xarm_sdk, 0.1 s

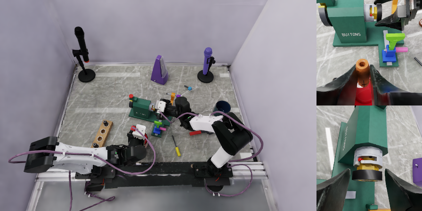R 321 -8 118, 38 87 -31, 86 -21 47, 62. L 165 74 154, 94 -25 -24, -27 -96 -4, 22. Camera -165 17 978, 51 -4 -86, -2 -100 3
right.set_servo_cartesian([321.4, -8.1, 118.4, 123.4, -55.4, 127.8])
right.set_gripper_position(591)
left.set_servo_cartesian([165.5, 73.6, 154.4, -170.5, -75.9, -24.6])
left.set_gripper_position(210)

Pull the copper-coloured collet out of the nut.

right.set_servo_cartesian([325.5, -16.0, 118.5, 121.5, -54.3, 127.4])
right.set_gripper_position(606)
left.set_servo_cartesian([165.4, 73.5, 154.5, -171.1, -75.9, -24.1])
left.set_gripper_position(0)
